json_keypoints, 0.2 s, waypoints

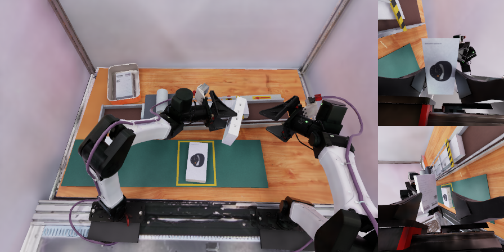R 300 -229 209, 70 56 -44, -18 -46 -87, 85. L 306 -98 203, 24 -96 -15, -4 -16 99, 79. Camera -111 20 855, 50 4 -86, 5 -100 -2
{"right": {"points": [216.1, -295.6, 262.4, 309.9, -204.6, 254.5, 290.9, -253.2, 163.6]}, "left": {"points": [277.4, 16.8, 220.1, 304.4, -106.2, 251.5, 308.0, -90.5, 153.9]}}

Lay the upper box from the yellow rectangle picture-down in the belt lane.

{"right": {"points": [231.5, -294.3, 274.8, 327.6, -206.1, 287.4, 316.5, -242.8, 189.5]}, "left": {"points": [284.1, 14.9, 211.1, 306.0, -104.6, 250.4, 305.1, -101.7, 163.4]}}
